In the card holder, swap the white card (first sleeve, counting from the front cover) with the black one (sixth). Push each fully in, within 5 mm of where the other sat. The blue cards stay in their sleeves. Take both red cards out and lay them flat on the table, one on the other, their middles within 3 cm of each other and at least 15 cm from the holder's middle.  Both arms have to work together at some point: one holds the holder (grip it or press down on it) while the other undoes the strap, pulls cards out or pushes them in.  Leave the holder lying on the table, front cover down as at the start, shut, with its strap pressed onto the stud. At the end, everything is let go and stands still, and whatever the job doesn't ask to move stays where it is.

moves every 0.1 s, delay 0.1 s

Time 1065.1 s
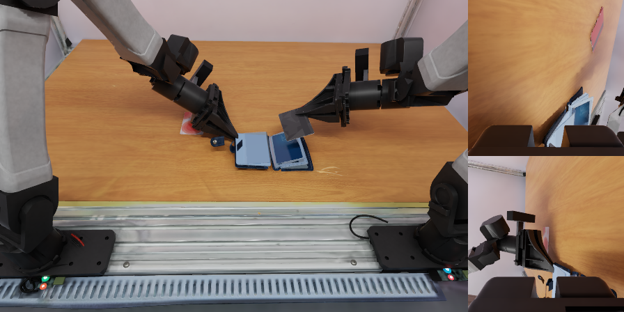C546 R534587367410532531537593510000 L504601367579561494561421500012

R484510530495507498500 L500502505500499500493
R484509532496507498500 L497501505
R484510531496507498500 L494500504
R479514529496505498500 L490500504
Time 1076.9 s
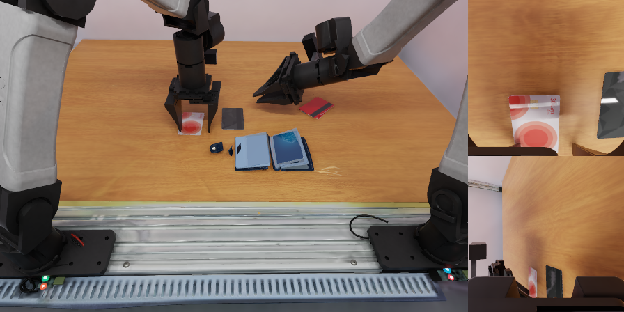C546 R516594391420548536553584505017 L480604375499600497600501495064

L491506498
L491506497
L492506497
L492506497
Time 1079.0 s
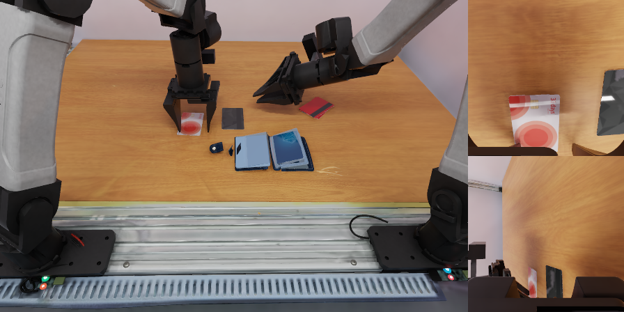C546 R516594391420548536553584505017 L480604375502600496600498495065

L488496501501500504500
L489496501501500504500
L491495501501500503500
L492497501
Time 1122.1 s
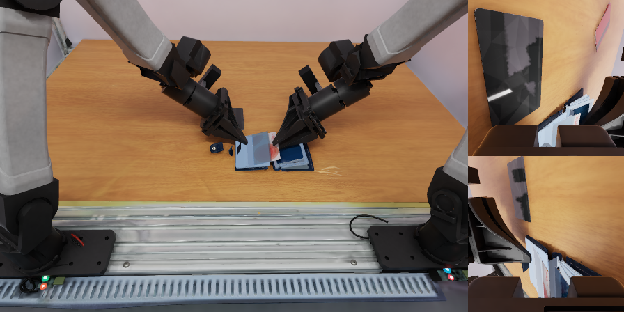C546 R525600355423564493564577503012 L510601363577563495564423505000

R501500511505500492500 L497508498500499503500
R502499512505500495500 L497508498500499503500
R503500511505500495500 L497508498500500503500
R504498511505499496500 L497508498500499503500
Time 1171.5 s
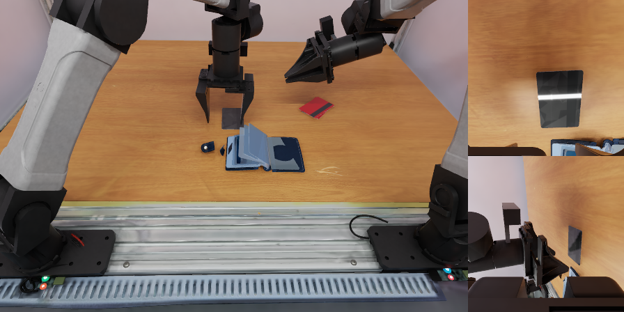C546 R530578385407536498535593505009 L498599376496600491600503496072

L518485514506496497500
L516484510505496494500
L516482508504496493500
L516483507504496492500
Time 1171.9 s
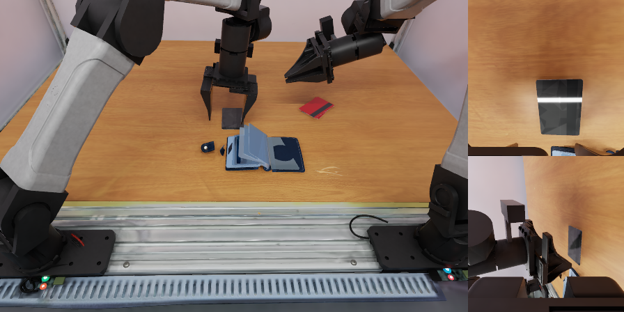C546 R530578385407536498535593505009 L498599378487599493599512495070

L517483506504496491500
L514485503502497492500
L512486503502498493500
L510487503502499494500
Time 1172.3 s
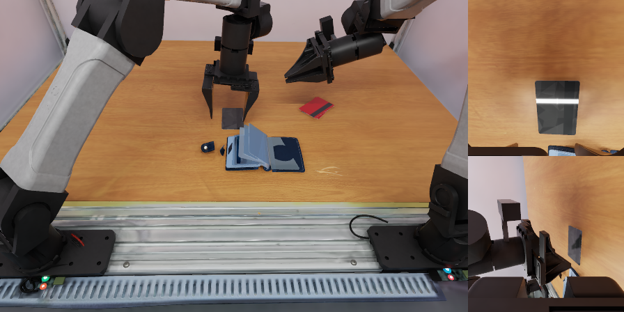C546 R530578385407536498535593505009 L500598379489599494599511498070

L506490501502499496500
L504491501502500497500
L502492501
L500494500
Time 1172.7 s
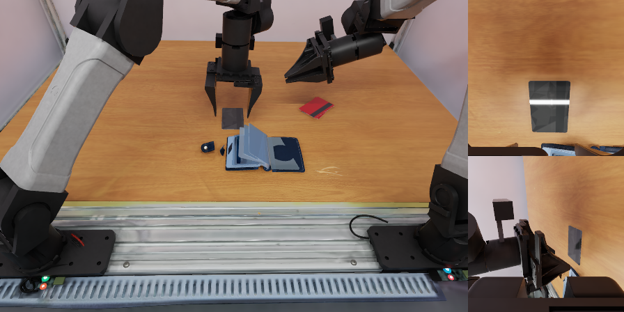C546 R530578385407536498535593505009 L502596380493600495600507499070

L499498500
hold
L499502499
L499502499
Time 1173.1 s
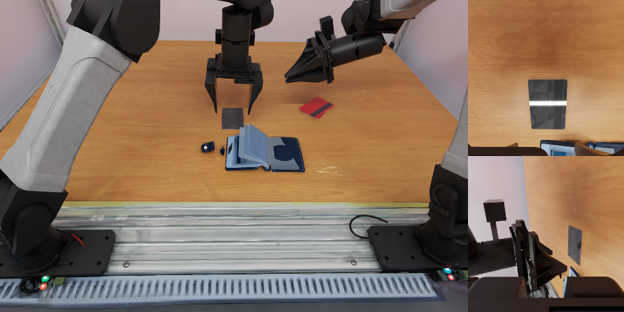C546 R530578385407536498535593505009 L502595380494600496600505499070

L499502499
L499502499
L498502499
L498502499
L498502499
L498502499
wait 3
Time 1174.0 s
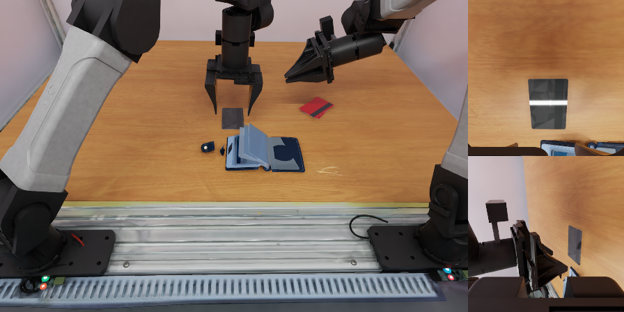C546 R530578385407536498535593505009 L502595380494600496600506499070

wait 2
L500506501
L501513501
L500518501
L499518500499499501500
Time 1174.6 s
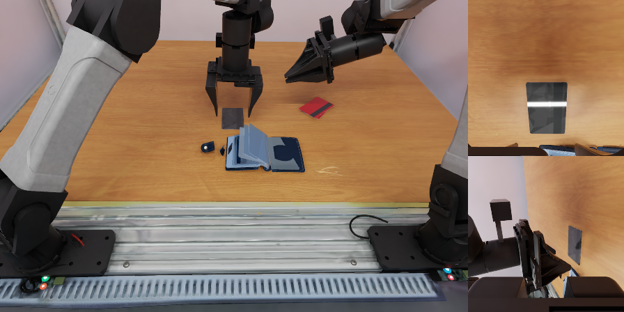C546 R530578385407536498535593505009 L502597380495600497600505499070

L499516499
L499516499
L499516499
L498515498
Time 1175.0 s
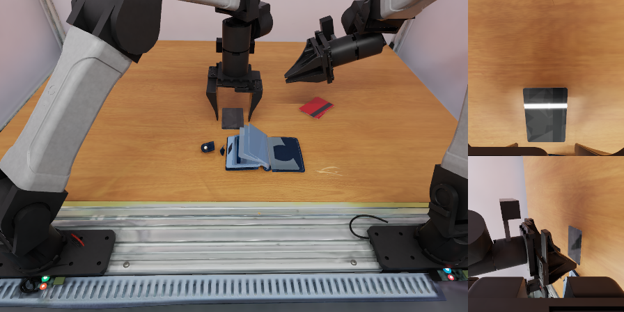C546 R530578385407536498535593505009 L503600381496600498600504499070

L498516497498499502500
L498517497497499502500
L498516498498499502500
L498517498
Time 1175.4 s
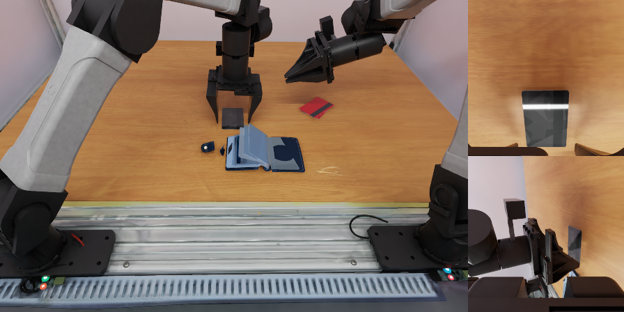C546 R530578385407536498536593505009 L503602381496600498600504499070

L497516497497499502500
L498513497497499502500
L498512498497499502500
L498512498497499502500
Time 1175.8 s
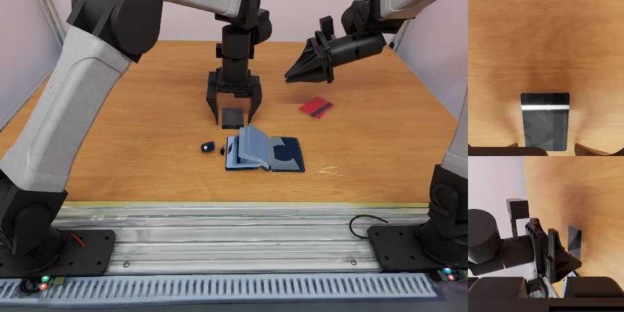C546 R530578385407536498536593505009 L503603381496600498600504499070

L498512498498499502500
L498511498498499502500
L498511498498499502500
L498511498497499502500
L498509498
L499506499
L499506499
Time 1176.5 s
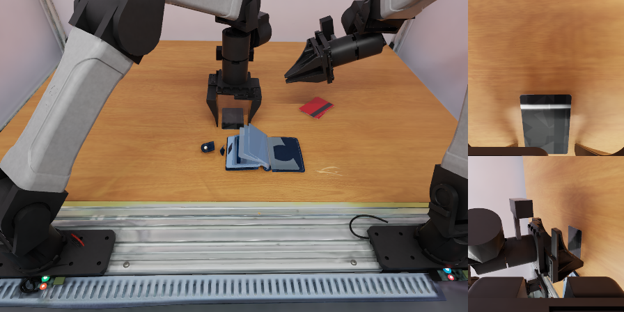C546 R530578385407536498536593505009 L502605380495600497600505499070

L499506499
L499506499
L499506499
L499506499
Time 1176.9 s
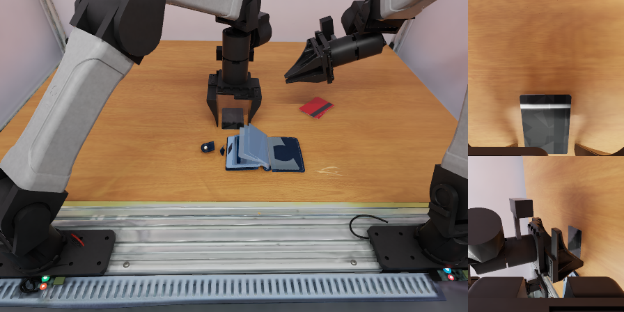C546 R530578385407536498536593505009 L502605380495600497600505499070

L499506499
L499506499
L499506499
L499506499
L499505499499500501495
L499505499499500501495
L498505499499500501492
L497505499500500502495
L497504499500500502491
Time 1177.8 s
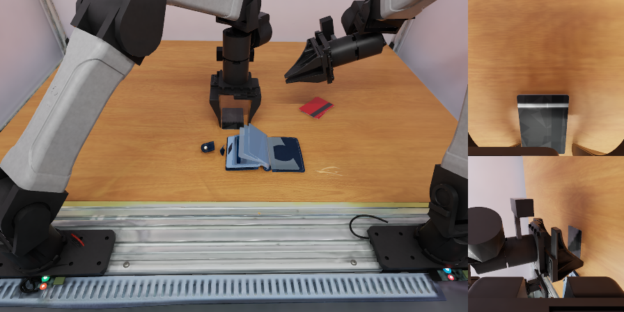C546 R530578385407536498536593505009 L503605380497600496600503500061

L496504499500501502495
L496504499500501502495
L496504499500501502495
L496504499500501502495
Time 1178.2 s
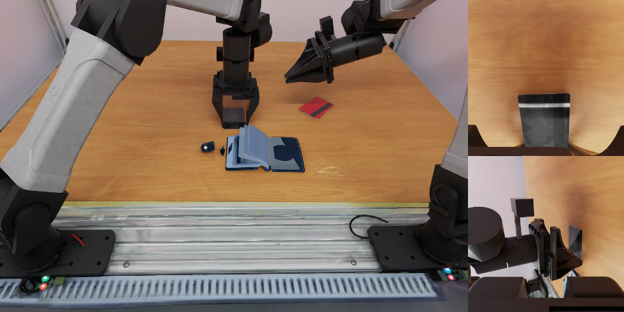C546 R530578385407536498536593505009 L504605380497600496600503501053

L496504499500501502495
L496504499500501502505
L496504499
L496504499
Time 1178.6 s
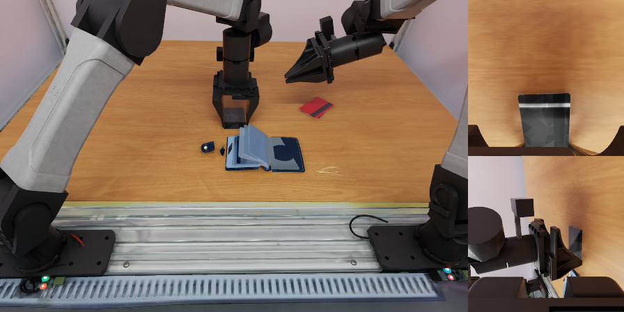C546 R530578385407536498536593505009 L504605380497600496600503501052

L496504499
L496504499
L496504499
L496504499
L496504499
L496504499
L496504499
L496504499
L496504499
L496504499
L496504499
L496504499
L496504499
L496504499
L496499499
L496495499
L497491500500501501500
L498487501
L496478501501501493500
L494469502501501486500
R485504501 L493460499501501480500
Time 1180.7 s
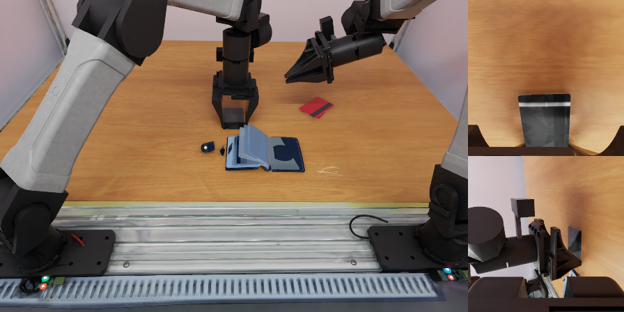C546 R530578385407536498536593505009 L503605380497600495600503501051

R471508502 L492452501501502477500
R472506499 L498452503503502480500
R468506495494500500500 L504447504505503478500
R470508498495500500500 L506446503506503478500
